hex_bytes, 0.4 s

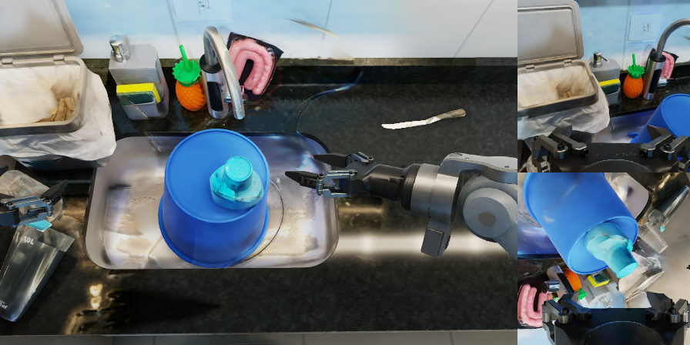R 80 616 286, -81 43 40, -59 -56 -59, 94. L -349 600 260, 21 60 77, 97 -3 -24, 103. Camera 1019, 1 92 40, 100 -1 0

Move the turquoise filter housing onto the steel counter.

7FD8FF8D48449E44EC207800800800800800800000
